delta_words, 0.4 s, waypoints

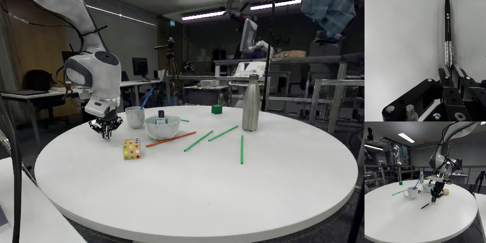R -318 268 752, -28 88 38, 81 0 59, 10. Camera 289, 0 27 96, 100 2 0

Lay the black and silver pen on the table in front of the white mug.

R away 1 tipaway 0 open 17
